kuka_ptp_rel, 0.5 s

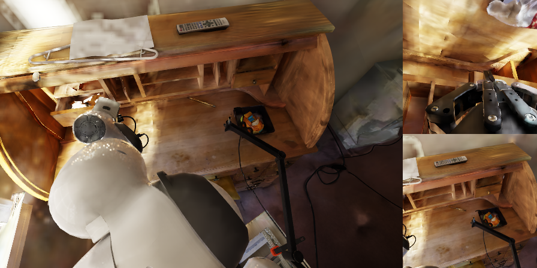R joints 27 22 -21 -121 -8 180 19, -96 720 387, 0 62 -78, -100 -1 0, 0. Camera 3 179 1026, 26 42 -87, 85 -53 0

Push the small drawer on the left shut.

PTP_REL {A1 -3.55, A2 8.37, A3 2.84, A4 9.36, A5 0.28, A6 3.87, A7 0.27}
